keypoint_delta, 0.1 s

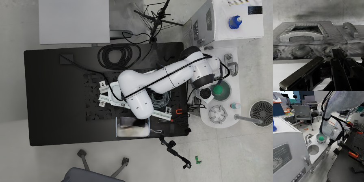R 523 2009 -2, 9 99 5, -7 -5 100, 4. Camera 2029, 5 100 0, 100 -5 0

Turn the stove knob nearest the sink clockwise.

R504530495499500504499501495
